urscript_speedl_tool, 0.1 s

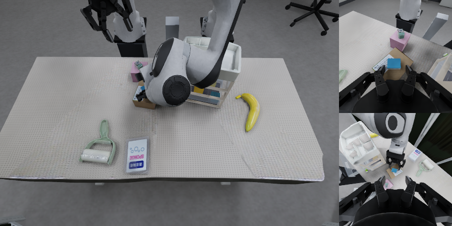R -153 344 453, 29 91 -29, -71 0 -70, 62. L -84 578 397, -31 79 54, 86 -1 50, 62. Camera 659, 0 89 45, 100 0 0

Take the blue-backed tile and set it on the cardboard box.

speedl(in_tool([0.000, 0.000, 0.000, 0.00, 0.00, 0.00]), a=5) # right
rq_move(68) # right
speedl(in_tool([0.000, 0.000, 0.000, 0.00, 0.00, 0.00]), a=5) # left
rq_move(70) # left
